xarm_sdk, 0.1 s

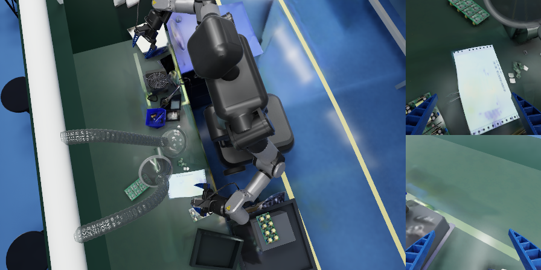R 346 -513 179, 70 39 -59, 50 -87 1, 102. L 263 385 138, 59 -42 -69, -38 -90 22, 102. Camera 217 368 1385, -7 -23 -97, -96 28 0
right.set_servo_cartesian([346.0, -513.5, 179.1, 178.7, -53.6, 30.8])
right.set_gripper_position(850)
left.set_servo_cartesian([262.6, 384.9, 138.2, 162.4, -43.8, -10.8])
left.set_gripper_position(850)

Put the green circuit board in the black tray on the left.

left.set_servo_cartesian([268.0, 376.8, 120.1, 159.6, -34.7, -8.6])
